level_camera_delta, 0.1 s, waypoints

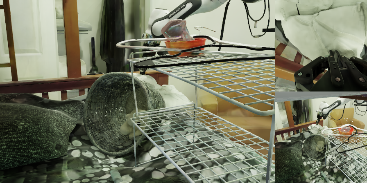R 24 245 1442, -26 95 16, -51 0 -86, 9. Camera 426, 0 23 97, 100 0 0

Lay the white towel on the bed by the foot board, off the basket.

R487522505499498501491
